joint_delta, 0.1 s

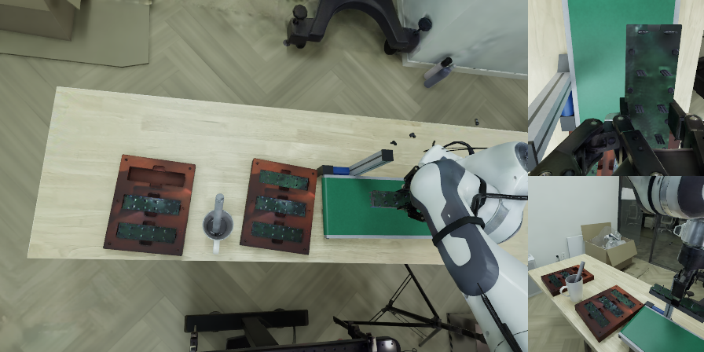R joints -26 25 -4 -104 2 125 -118, 549 -307 245, -6 3 -100, -100 5 7, 40. Camera 454 204 1004, 20 -18 -96, -3 -98 18

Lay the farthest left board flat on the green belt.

R473567498563509541462460
